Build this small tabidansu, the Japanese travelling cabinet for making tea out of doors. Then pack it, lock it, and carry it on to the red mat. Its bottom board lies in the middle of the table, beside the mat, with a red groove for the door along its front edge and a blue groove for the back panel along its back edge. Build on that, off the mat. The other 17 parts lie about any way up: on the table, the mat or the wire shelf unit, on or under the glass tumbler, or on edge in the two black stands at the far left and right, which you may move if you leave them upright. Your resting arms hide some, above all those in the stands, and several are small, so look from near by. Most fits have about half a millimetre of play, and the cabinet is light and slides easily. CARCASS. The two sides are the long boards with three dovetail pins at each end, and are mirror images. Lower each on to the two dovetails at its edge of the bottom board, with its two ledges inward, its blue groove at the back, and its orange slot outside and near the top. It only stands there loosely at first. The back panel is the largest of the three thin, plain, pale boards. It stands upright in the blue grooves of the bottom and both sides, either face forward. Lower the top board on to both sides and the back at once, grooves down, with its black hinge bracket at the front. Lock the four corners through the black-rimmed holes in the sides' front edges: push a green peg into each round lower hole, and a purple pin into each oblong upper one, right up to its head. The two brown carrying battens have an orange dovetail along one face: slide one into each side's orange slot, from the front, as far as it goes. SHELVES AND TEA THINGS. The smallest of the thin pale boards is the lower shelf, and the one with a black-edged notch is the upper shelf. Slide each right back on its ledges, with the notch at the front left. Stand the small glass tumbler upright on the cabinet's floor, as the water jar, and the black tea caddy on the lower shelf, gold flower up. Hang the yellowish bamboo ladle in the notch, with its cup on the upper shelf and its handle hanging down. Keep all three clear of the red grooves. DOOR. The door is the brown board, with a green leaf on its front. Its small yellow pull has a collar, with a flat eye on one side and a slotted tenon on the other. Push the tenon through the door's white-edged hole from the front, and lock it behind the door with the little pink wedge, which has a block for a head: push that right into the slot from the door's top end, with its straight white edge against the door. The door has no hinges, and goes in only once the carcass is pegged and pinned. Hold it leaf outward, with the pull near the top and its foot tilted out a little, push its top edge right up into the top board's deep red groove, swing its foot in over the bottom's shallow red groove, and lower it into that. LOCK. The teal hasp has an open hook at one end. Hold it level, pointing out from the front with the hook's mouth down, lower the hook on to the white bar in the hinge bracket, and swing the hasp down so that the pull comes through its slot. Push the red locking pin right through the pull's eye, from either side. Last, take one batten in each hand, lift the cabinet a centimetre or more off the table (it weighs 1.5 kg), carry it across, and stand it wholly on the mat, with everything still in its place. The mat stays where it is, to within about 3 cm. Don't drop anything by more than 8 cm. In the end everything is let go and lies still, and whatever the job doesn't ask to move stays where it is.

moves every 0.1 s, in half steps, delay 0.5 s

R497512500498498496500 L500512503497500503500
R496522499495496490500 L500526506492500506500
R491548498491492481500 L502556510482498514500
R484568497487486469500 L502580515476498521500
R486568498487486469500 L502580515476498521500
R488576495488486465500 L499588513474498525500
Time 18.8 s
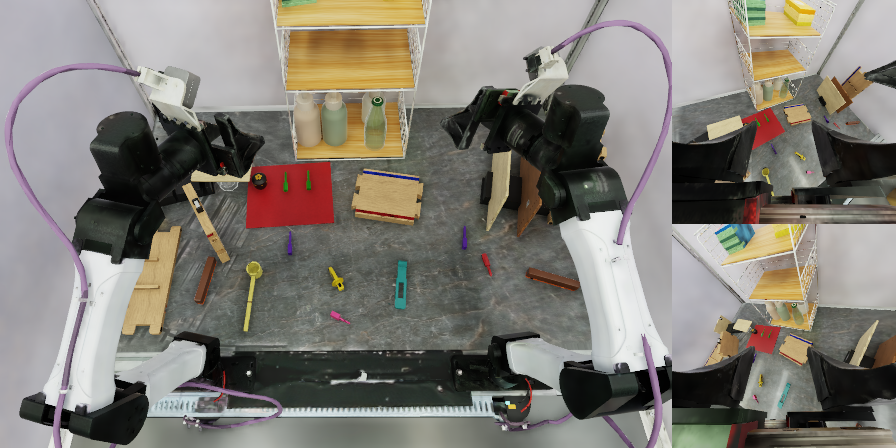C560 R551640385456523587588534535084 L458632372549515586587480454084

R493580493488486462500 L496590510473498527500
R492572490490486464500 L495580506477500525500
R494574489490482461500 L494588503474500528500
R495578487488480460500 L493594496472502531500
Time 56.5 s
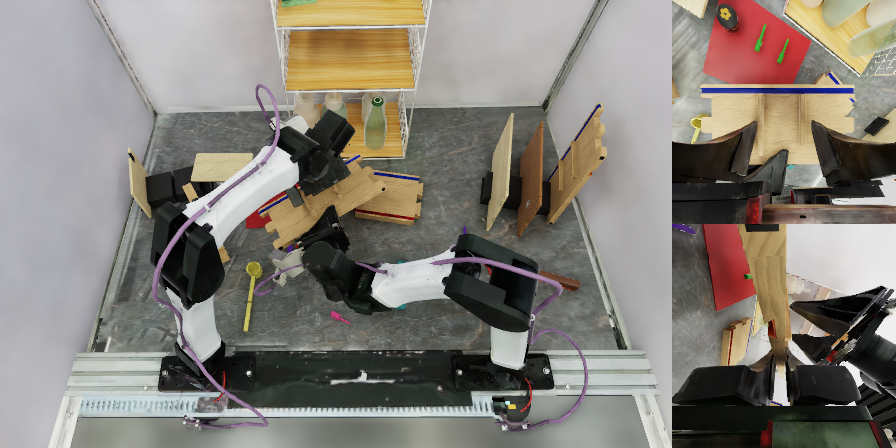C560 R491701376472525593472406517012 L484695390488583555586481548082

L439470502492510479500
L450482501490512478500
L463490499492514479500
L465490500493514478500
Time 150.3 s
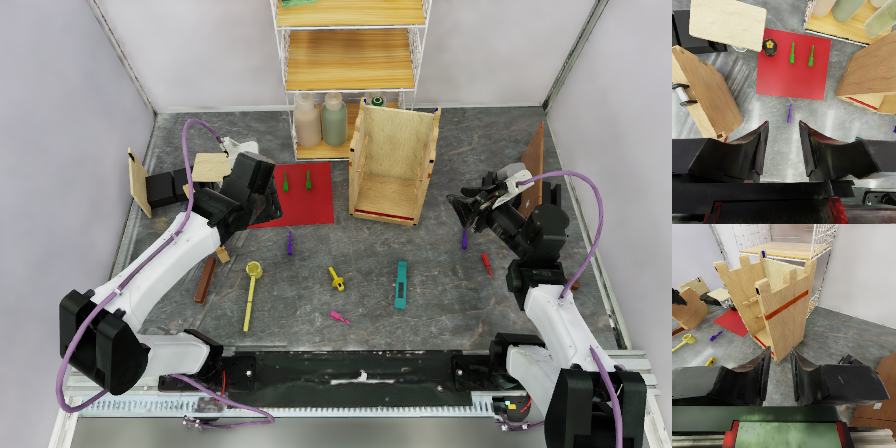C560 R557685379442502582582504558030 L453694376493572569597489520045

R496462496510488501500 L439512469467480497500
R499464499509492502500 L453512471473486497500
R500466500509494502500 L463510472476490497500
R499468501507496501500 L471510476479492497500
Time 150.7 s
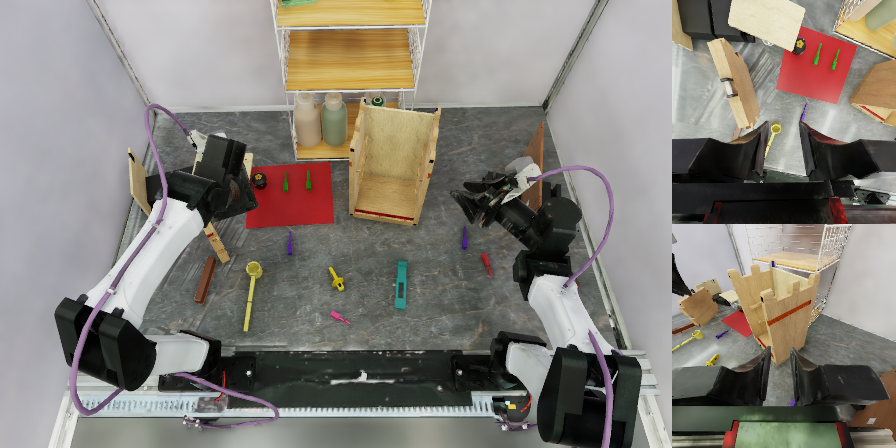C560 R557682379434499575575502566030 L441692374485580559594492534045

R499472501506496503500 L472508480481494497500
R499472501504498501500 L476508481483494498500
R501476501 L481508483486496498500
R501484501 L485506484487496499500
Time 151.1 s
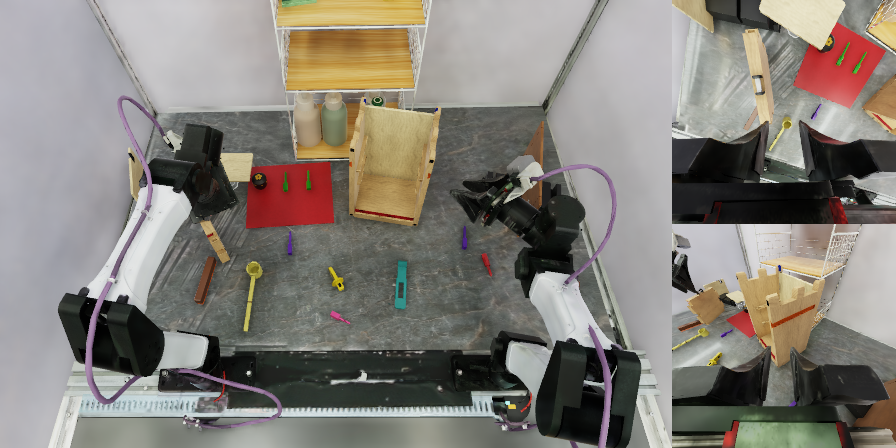C560 R557681378431497573573501569030 L432692372480586547589496545045

R501494499 L484506485489496498500
L482506487489496498500
L484506488489496498500
L491506489489498498500
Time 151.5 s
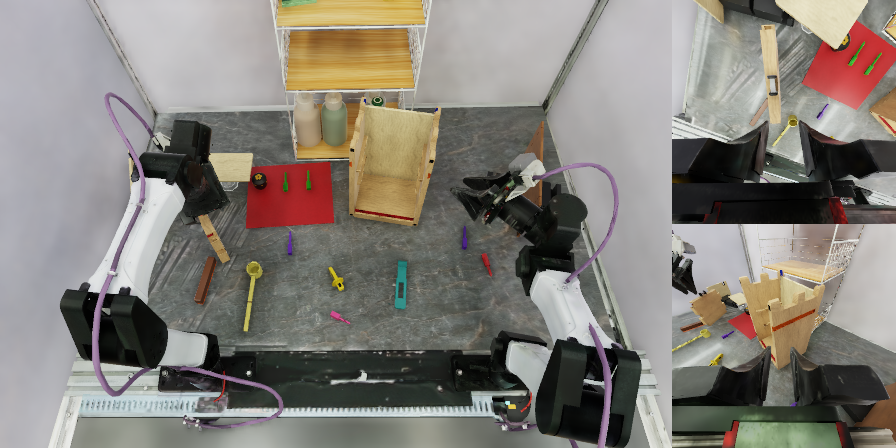C560 R556678379430495572572499570030 L428692371479588541587498549045

R500504500 L497504489491500498500
R500506500 L499504489493500496500
R500504500 L499504489494500497500
L499504489494500497500
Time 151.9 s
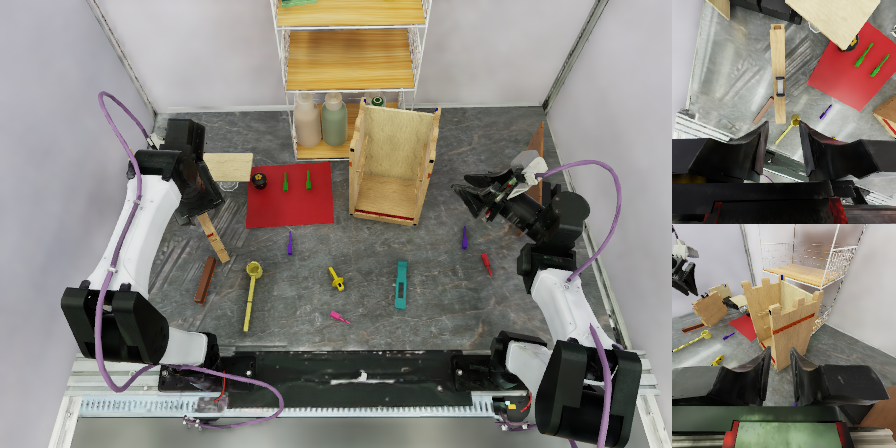C560 R556676378430495571571499570030 L425693370477590538586500551045

L499504489494500497500
L500504492
L500502494
hold
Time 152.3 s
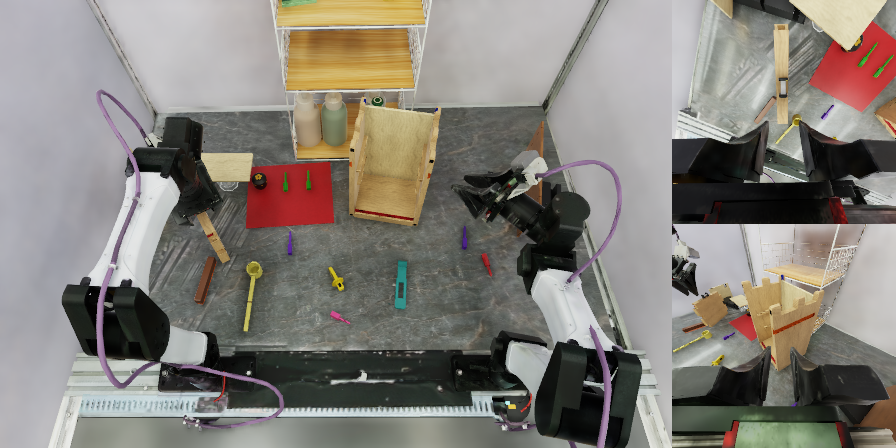C560 R556677378430495571571500570030 L425693370477590537586500551045

hold
hold
hold
hold
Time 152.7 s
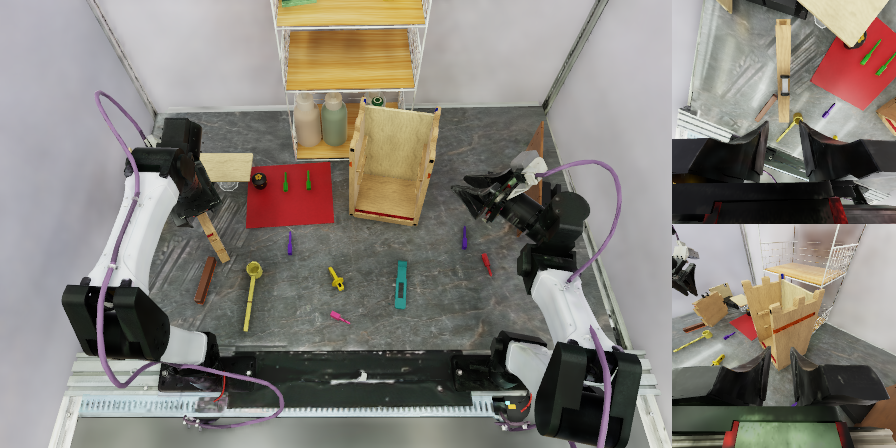C560 R556677378430495571571500570030 L425693369478591535586501551045

hold
L497506503
L496512504
L493524510
L492538515
L492550517
L494556519499500499500
L494552522
L493548523
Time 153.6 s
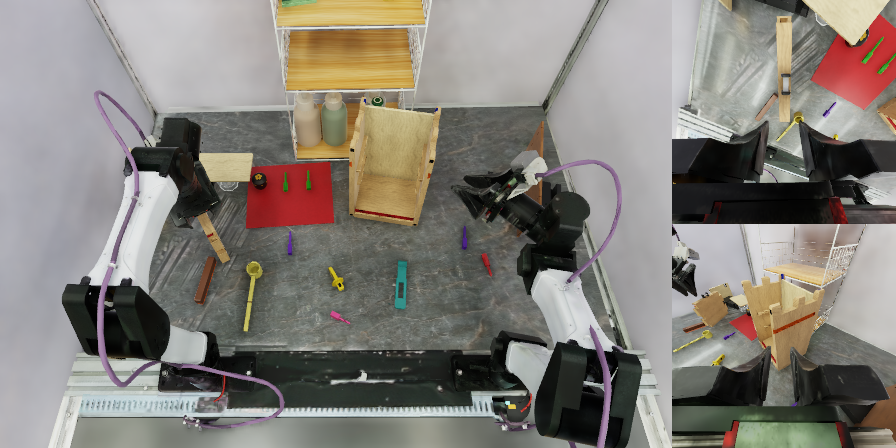C560 R556677378430495571571500570030 L425693369478591535586501551045

L492546520
L494542519
L497534516
L498530514
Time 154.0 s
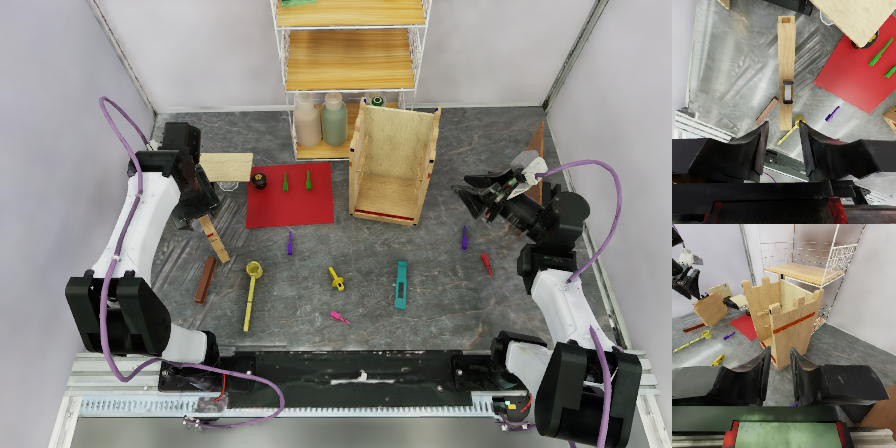C560 R556677378430495571572500570030 L423699370478592533586502552045

L498530511
L498532509
L496532507
L496530507
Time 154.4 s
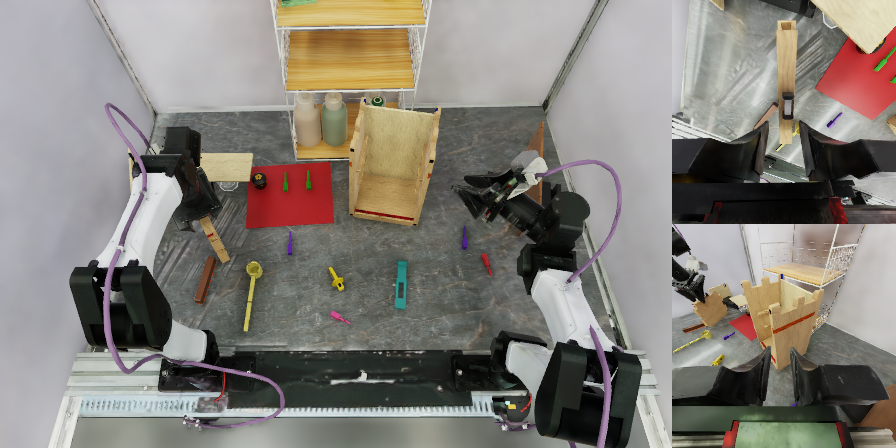C560 R557677378430495572572500570030 L422704373479592533586501552045

L496528507
L499524504
L500520503
L501516501
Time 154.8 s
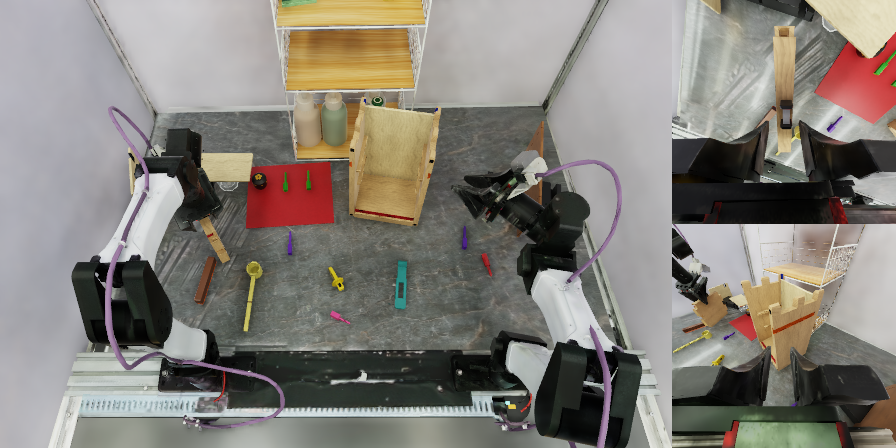C560 R557677378430495572572500570030 L422707374479592534586501551045

L501516499
L501516499
L501516499
L501512499
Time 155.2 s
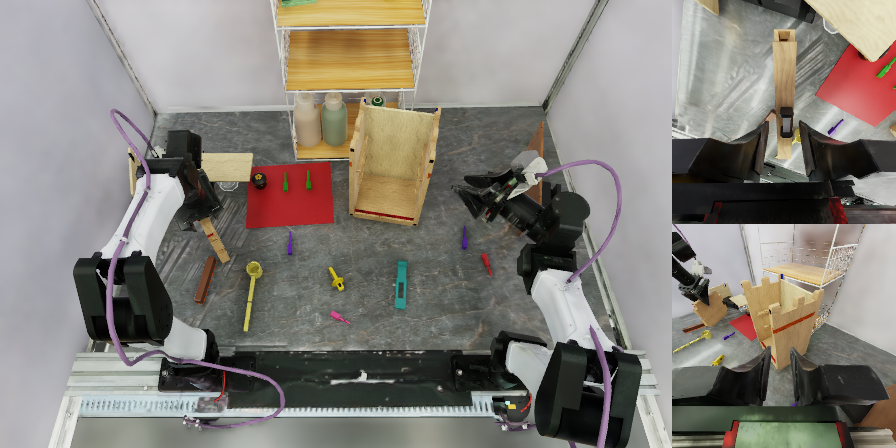C560 R557677378430495572572500570030 L421708375479592534586501551045

L500508500
hold
hold
hold
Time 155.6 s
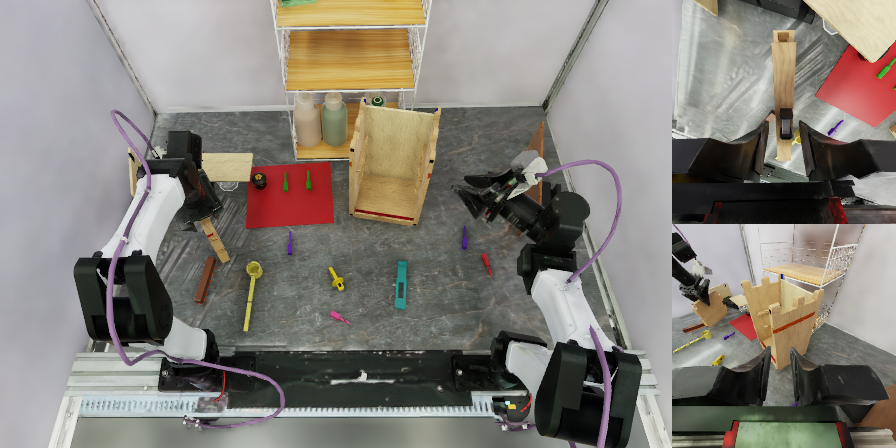C560 R557677378430495572572500570030 L421709375479592534586501551045

hold
L500500497500500500460
L500500497500500500460
L500500497500500500468
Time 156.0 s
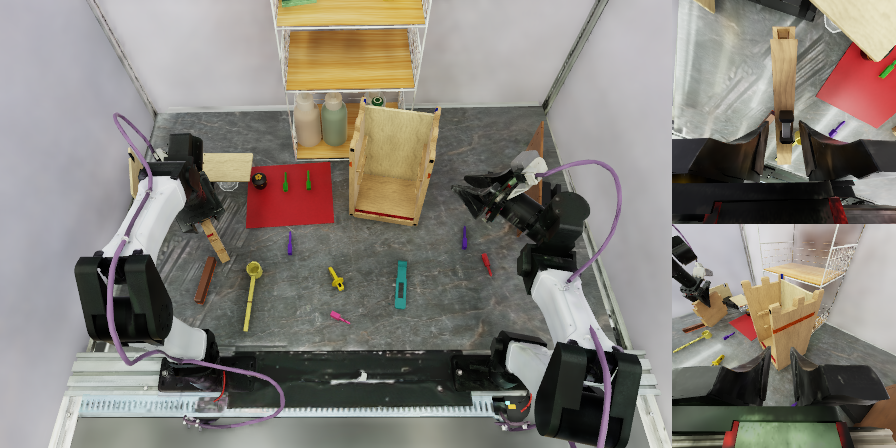C560 R557677378430495572572500570030 L421710375479592534586501551045

L500498497500500500480
L500498497500500500480
L500498497500500500480
hold
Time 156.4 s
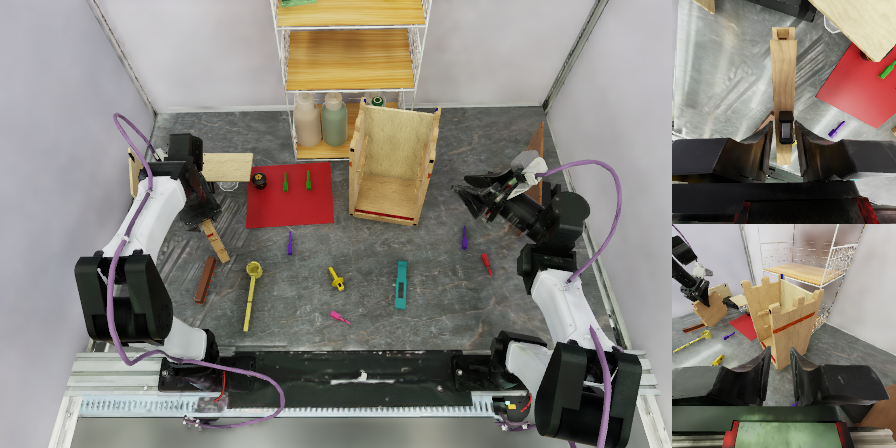C560 R557677378430495572572500570030 L421710375479592534586500551020

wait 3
L499496499
L499494499
L500486497
L500476497
L499456499
L496436499503500500490
L490404505509498502490
L485384513519496503490
L481362515527496506490
L477350514531494507490
L480344519537492510490
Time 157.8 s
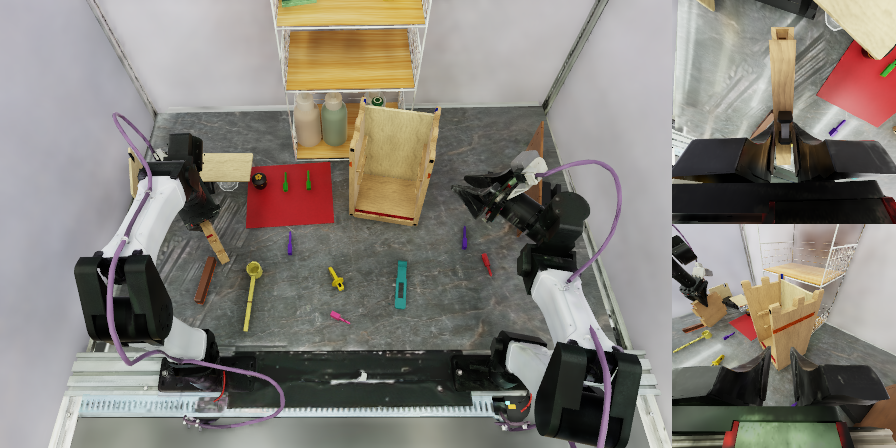C560 R557677378430495572572500570030 L421709374479592532586501551020

L481344526543490509490
L496354534549486509490
L509358541553484507490
L532364551558482501490
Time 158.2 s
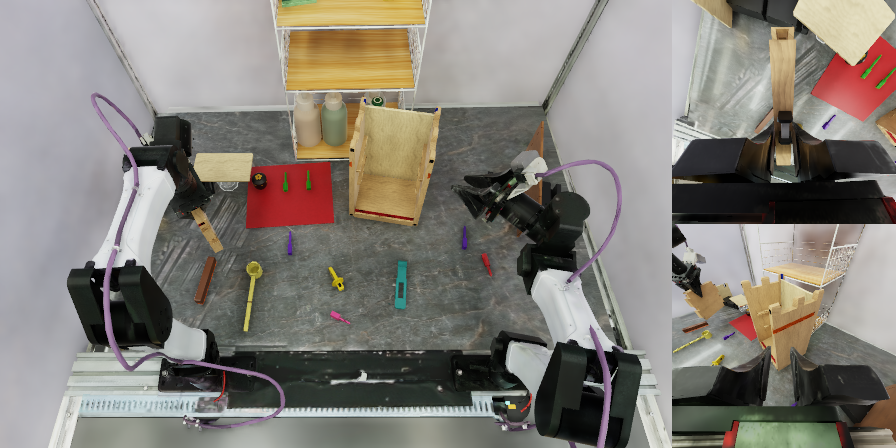C560 R557677378430495572572500570030 L420693376478589540585497552020

L554368560562482497490
L573374569568480491490
L583372575572476487490
L583376572573474482490
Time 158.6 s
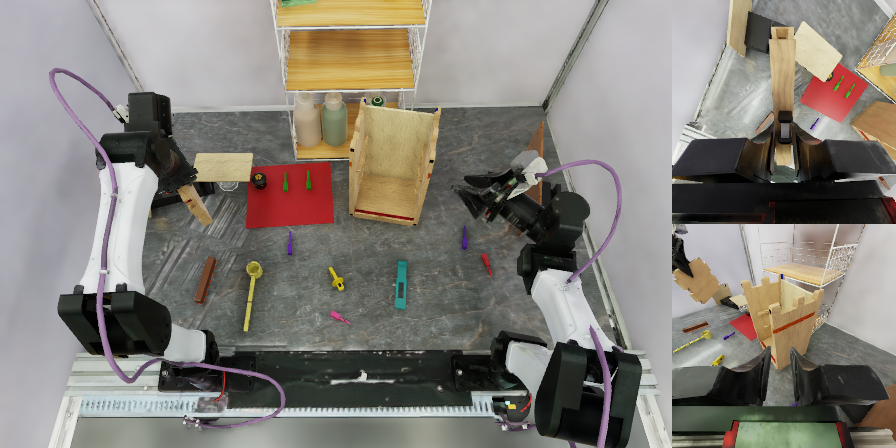C560 R557677378430495572572500570030 L418674379474580555584490554020

L577378567571474478490
L565388562565474478490
L565394553563474476490
L570394550561474472490
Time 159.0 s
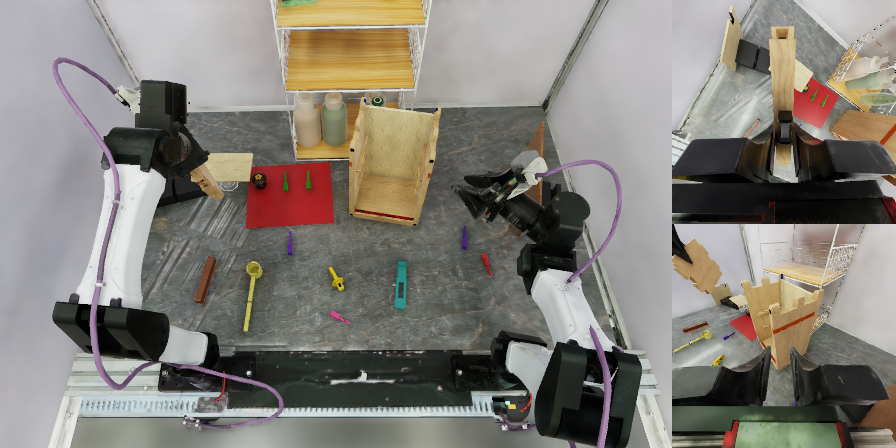C560 R557677378430495572572500570030 L430664385474569568583479552020

L572398546559476470490
L576402542556478468490
L577400537556478465490
L574402532555478463490
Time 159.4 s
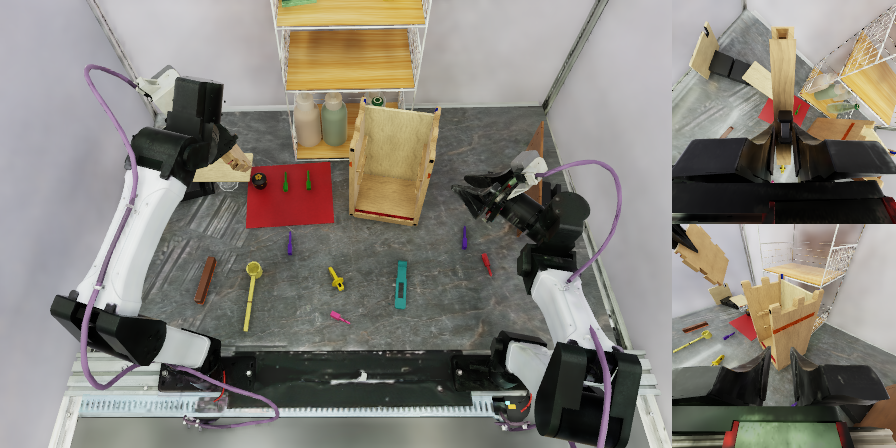C560 R557677378430495572572500570030 L442655390475555580578463550020

L578404527555478461490
L580404522555478458490
L576406518552480458490
L580412513550480456490
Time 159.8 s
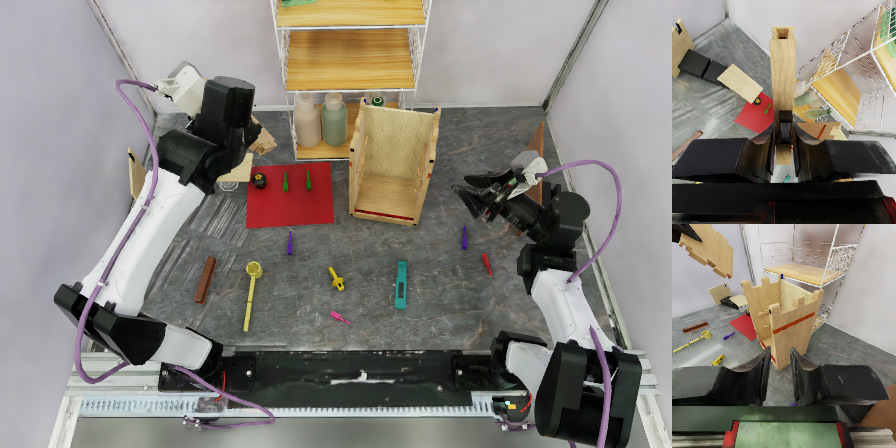C560 R557677378430495572572500570030 L455650393476544587573449546020

L580418510547480454490
L575424509544480454490
L580432507543482453490
L580436505542482451490
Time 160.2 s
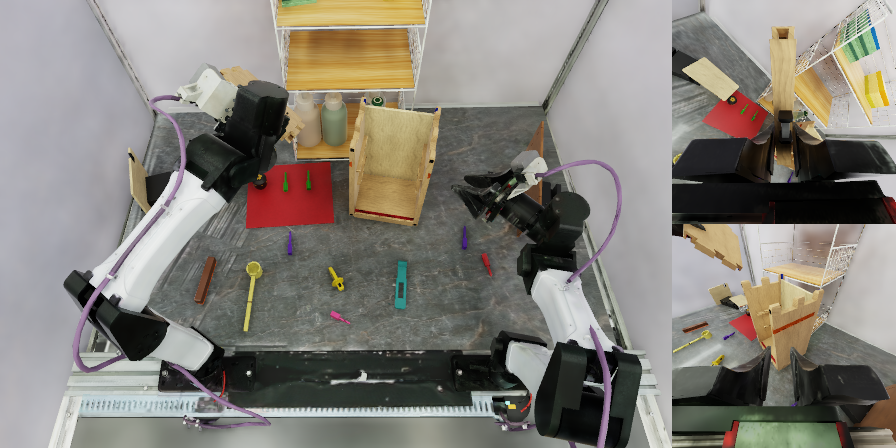C560 R557677378430495572572500570030 L468644394479533592565434538020

L574440502539482454490
L577452502536484452490
L579460502533484452490
L571462502532486453490
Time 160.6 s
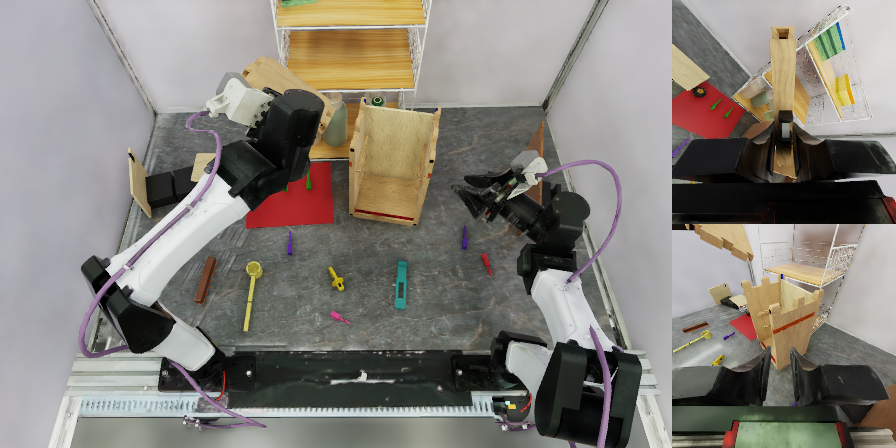C560 R557677378430495572572500570030 L481641395480523595554422531020

L577470502530486455490
L577472502530488452490
L569472501528488455490
L575480501526490453490
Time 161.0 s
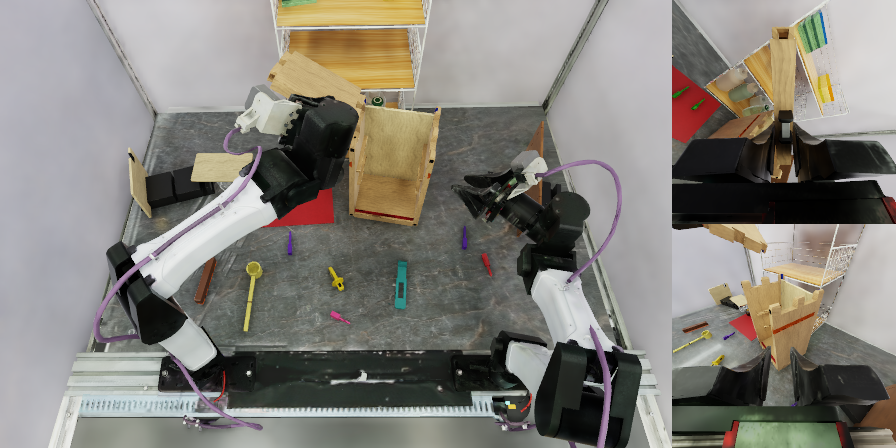C560 R557677378430495572572500570030 L494640395480515597542412523020

L577484502526490453490
L568478500525490455490
L568480500525492455490
L565480497523492454490
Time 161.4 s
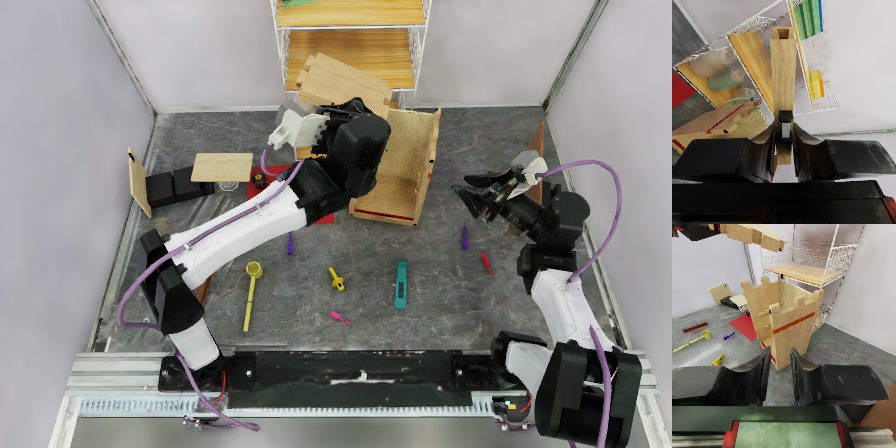C560 R557677378430495572572500570030 L506643396479510597531406517020

L547468496522492458490
L544476494519492461490
L536480493518494462490
L528476493517494467490
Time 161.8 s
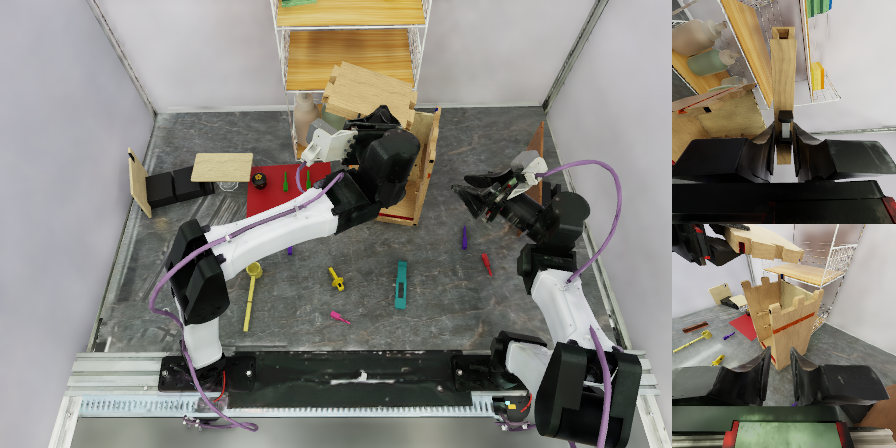C560 R557677378430495572572500570030 L518650397479507598523403512020

L524484492514496470490
L519486491513496474490
L515490489512496475490
L515500489510496480490
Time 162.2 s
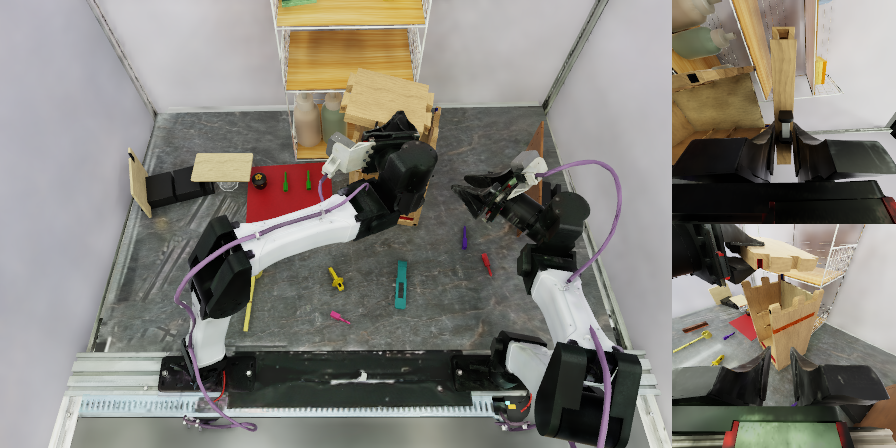C560 R557677378430495572572500570030 L524654398478504597514401508020

L515510489506498484490
L514512488505498486490
L514504488506498487490
L514502488506498487490
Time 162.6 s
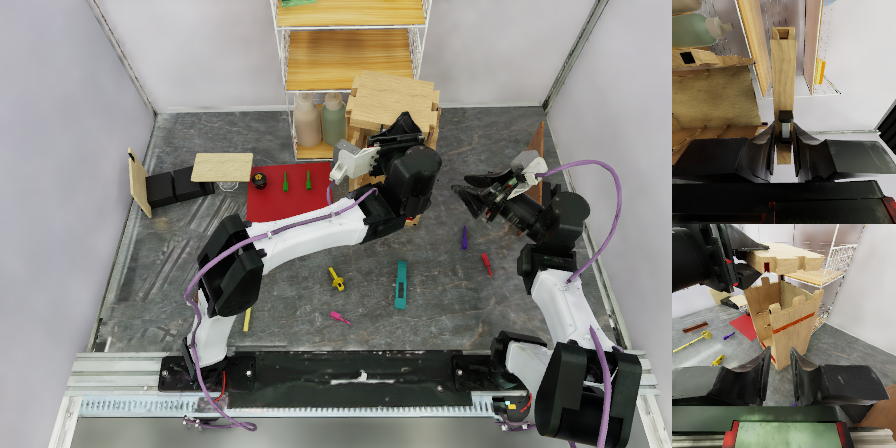C560 R557677378430495572572500570030 L526654398477502597506400504020

L514502488506500487490
L514502488505500488490
L512500487505500488490
L514494488505500488490
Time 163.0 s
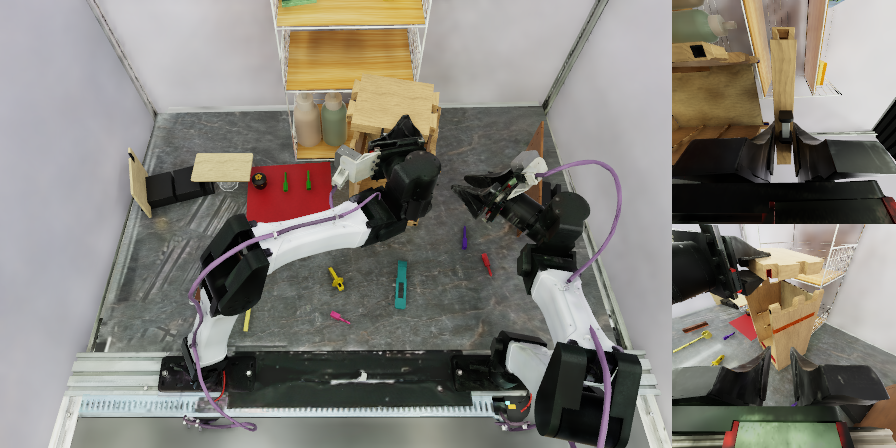C560 R557677378430495572572500570030 L526657398477502597505400504020

L514492488505500488490
L514492488505500488490
L514492488504500490490
L514492488504500490490
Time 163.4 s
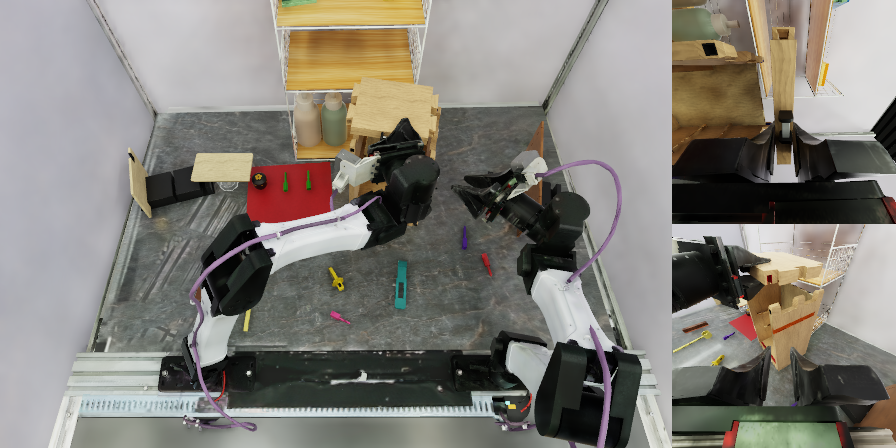C560 R557677378430495572572500570030 L526659398476502597504400503020

L512494489504500490490
L508492494504500493490
L501488499504498493490
L497486503
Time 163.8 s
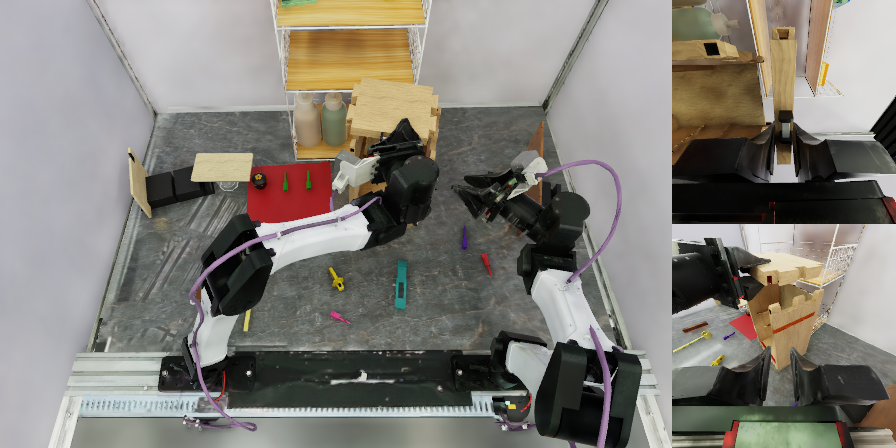C560 R557677378430495572572500570030 L527659398476502597503400502020

L497488503
L497492503
L500494503
L500496503
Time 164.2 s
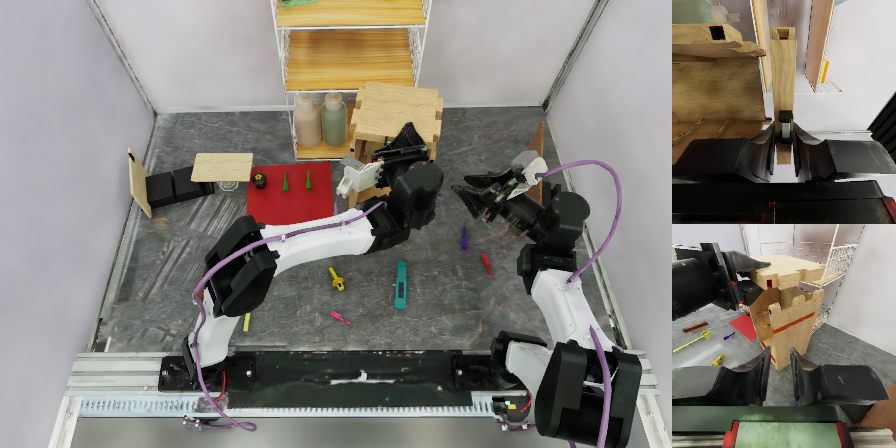C560 R557677378430495572572500570030 L529660397477501597501400501020

L500496503
hold
hold
hold
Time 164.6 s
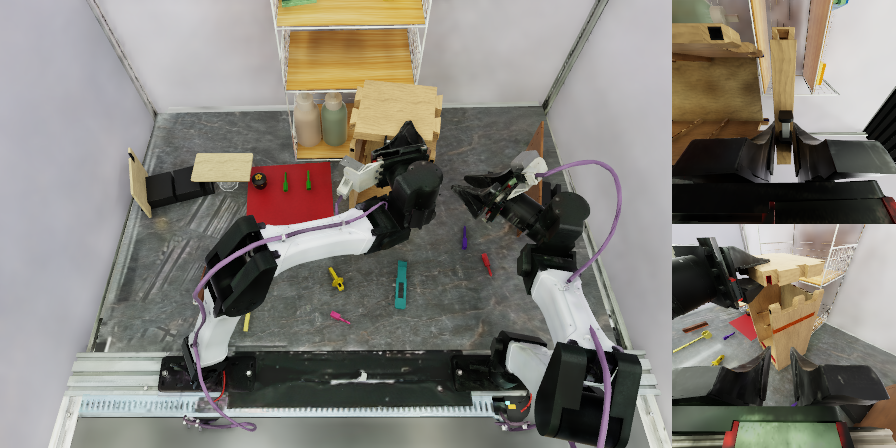C560 R557677378430495572572500570030 L528659397476501597499400501020

hold
L503506500
L503512500
L503518500499502501490
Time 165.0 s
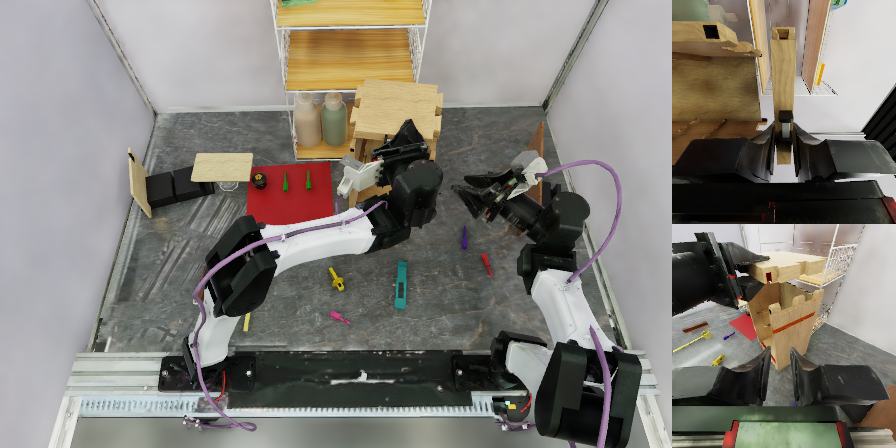C560 R557677378430495572572500570030 L528658397476501597498400500020

L503522500
L503522500
L503526500499504501490
L503532500
L503534500
L504536498
L504536498
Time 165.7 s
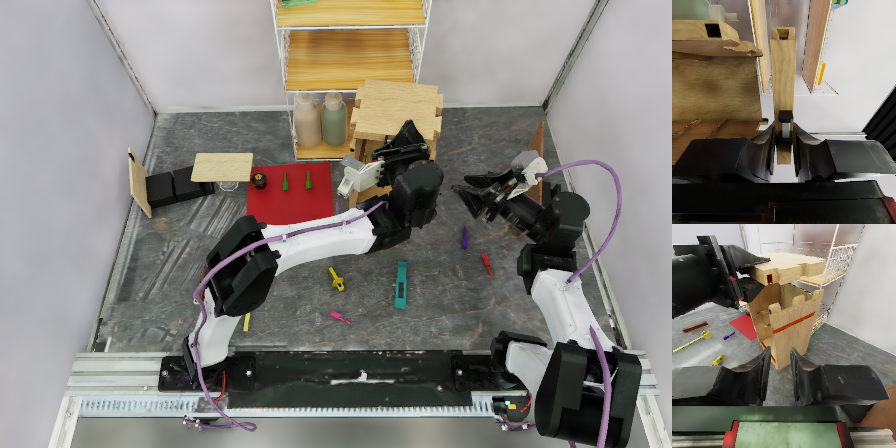C560 R557677378430495572572500570030 L529659397476501597498400500020

L504532498499504504490
L504528498
L501522499
L503522497497504506490
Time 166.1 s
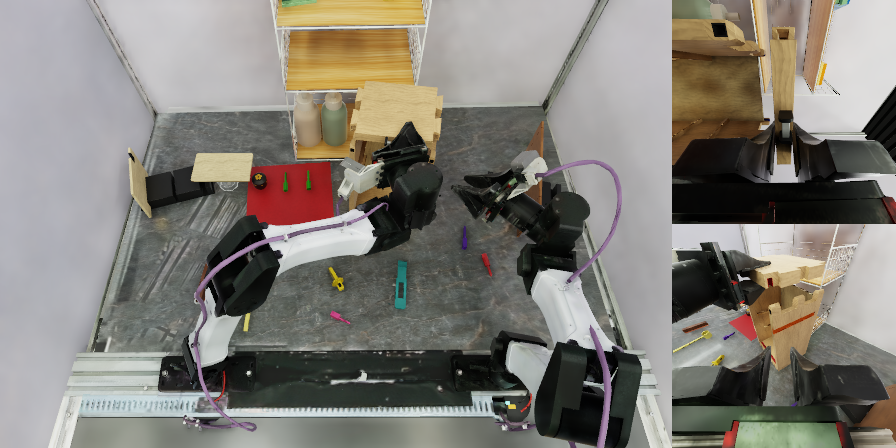C560 R557677378430495572572500570030 L529660397476501597498400500020

L501522499497504506490
L503522497497504506490
L503518500497504506490
L503508500
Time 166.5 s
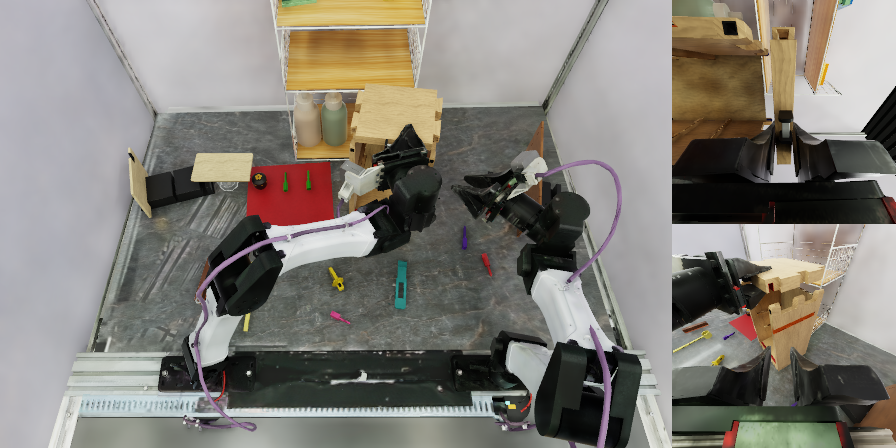C560 R557677378430495572572500570030 L529661397476500597497400500020

hold
hold
hold
hold
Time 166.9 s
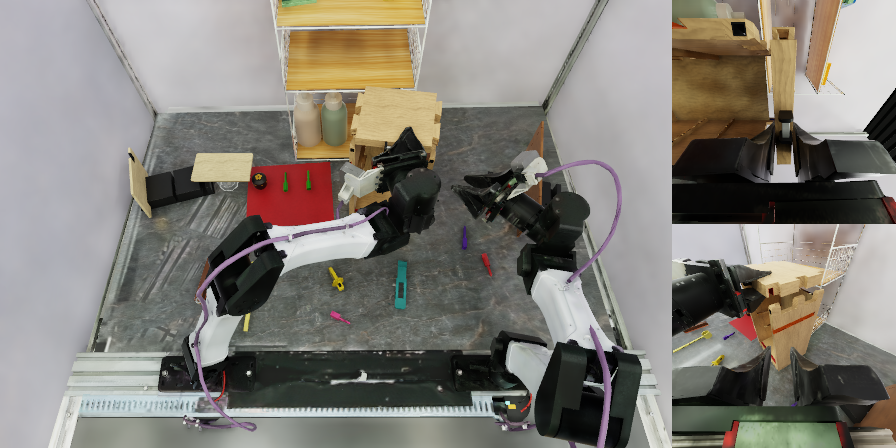C560 R557677378430495572572500570030 L529664397477501597499400501020

hold
hold
hold
hold
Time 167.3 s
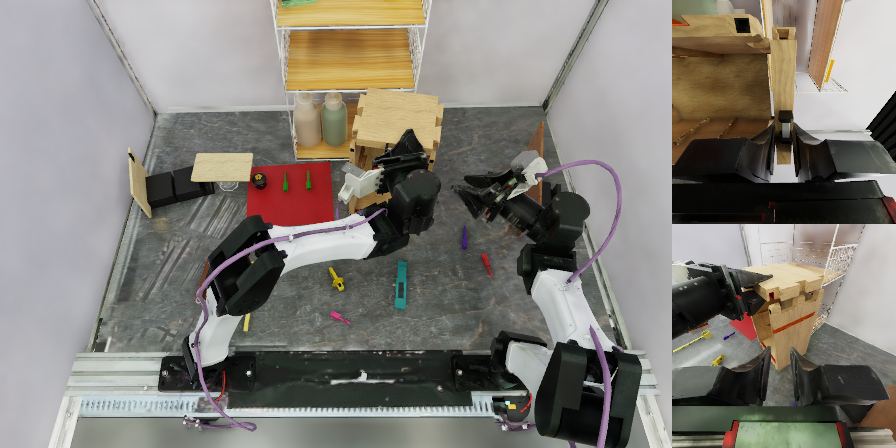C560 R557677378430495572572500570030 L529665397478501598500400501020

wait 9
L499500499
hold
L497500500
L497500500
hold
L499498499
L499498499
L497498500
hold
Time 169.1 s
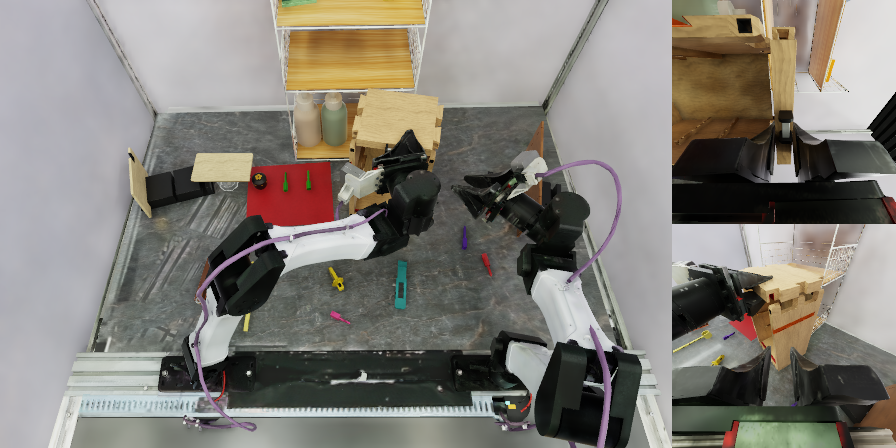C560 R557677378430495572572500570030 L529665397478501598501400501020

L499498501
hold
L500498500
L500500500
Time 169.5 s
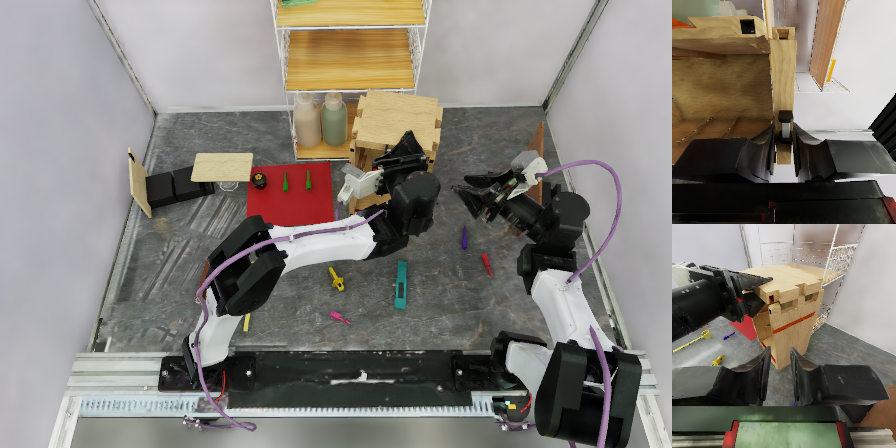C560 R557677378430495572572500570030 L529666397478501598501400501020

hold
L500502500
L500504500
L500504500
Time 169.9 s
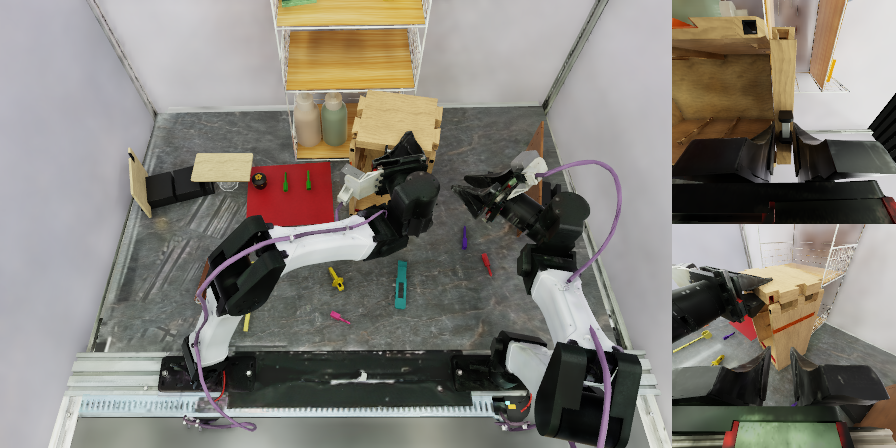C560 R557677378430495572572500570030 L529666396478501598500400501020

L500504500
L500504500
L500504500
L500506500
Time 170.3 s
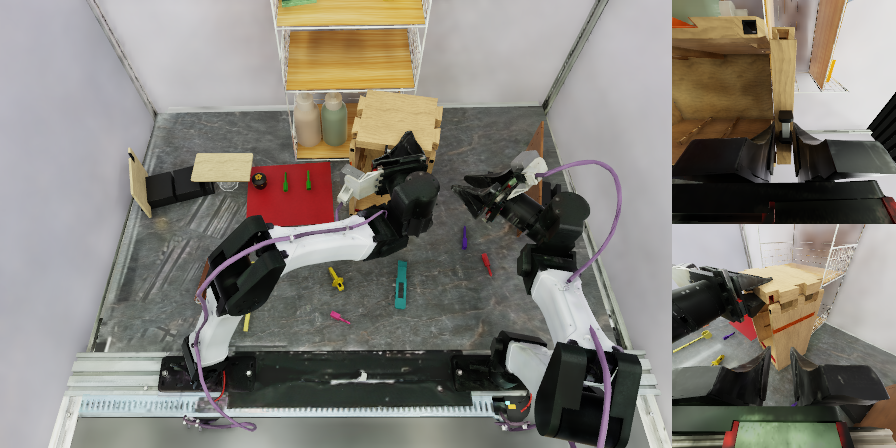C560 R557677378430495572572500570030 L529666396478501598500400501020

L500506500
L501506501
L501504501
L501506501
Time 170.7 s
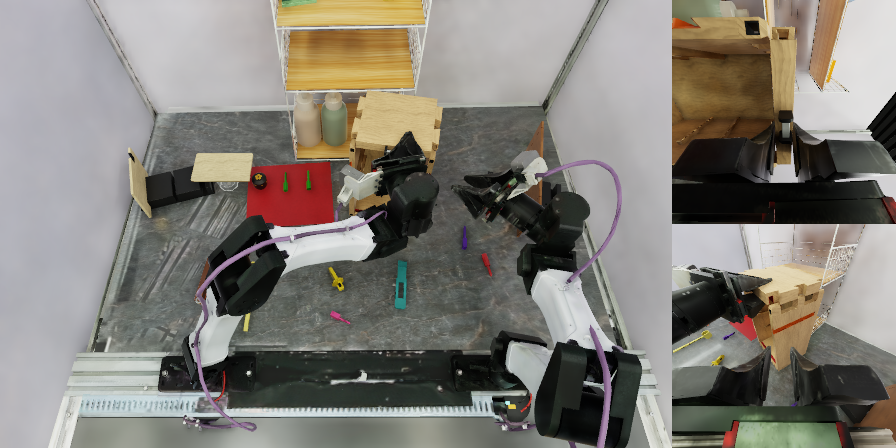C560 R557677378430495572572500570030 L529666396478501598500400501020

L501506501
L501508501
L501508501
L501510501
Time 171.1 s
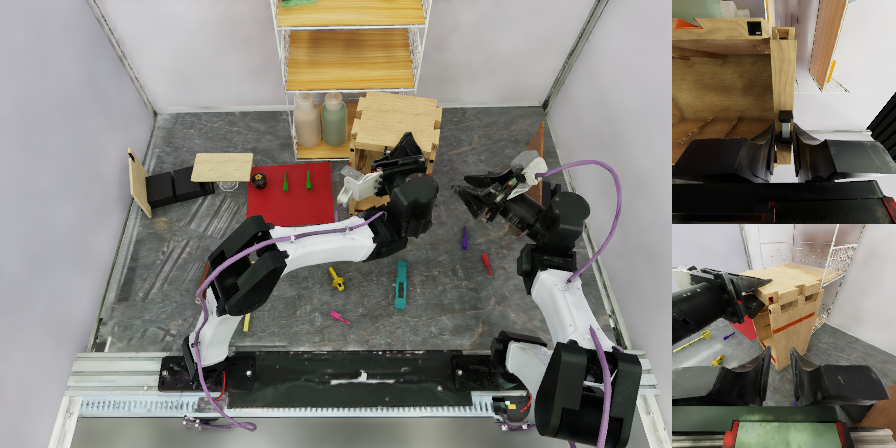C560 R557677378430495572572500570030 L529666396478501598500400501020

L501510501
L501512501
L501512501
L501514501
L501514501
L501516501
L501518501
L501518501
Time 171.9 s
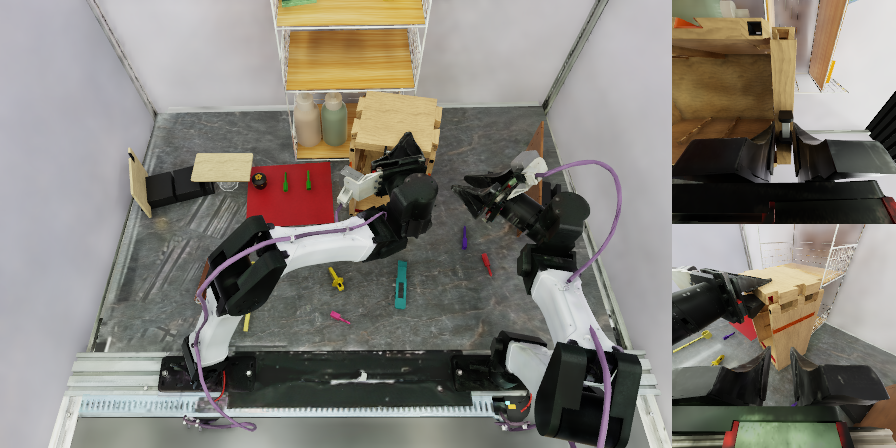C560 R557677378430495572572500570030 L529666396478501598499400500020

L501518501
L501520501
L501520501
L501520501
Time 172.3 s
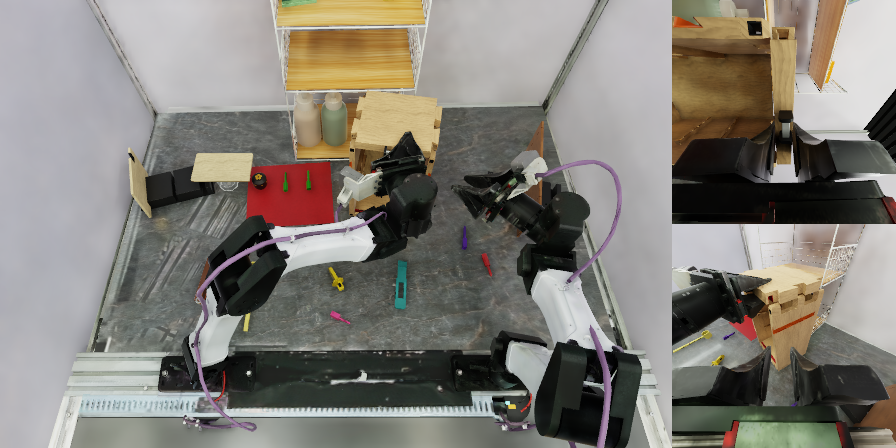C560 R557677378430495572572500570030 L529666396478500598498400500020

L501520501
L503516503
L503516503
L503516503
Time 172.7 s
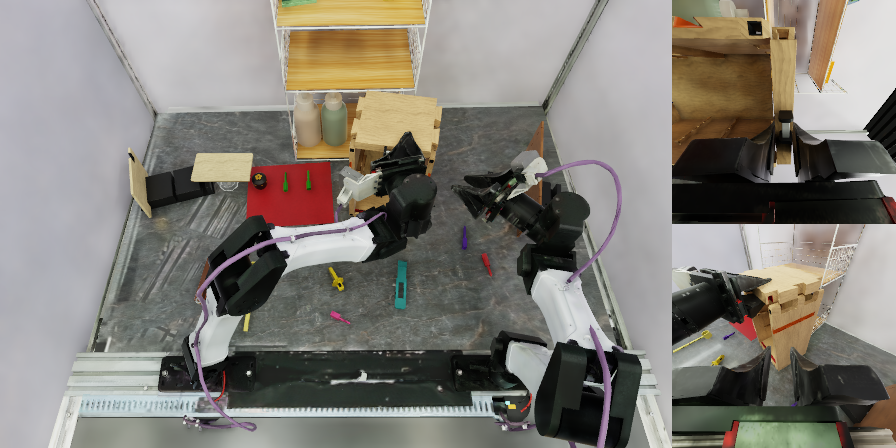C560 R557677378430495572572500570030 L529666396478500598498400500020

L503514503
L503514503
L501514501
L501514501
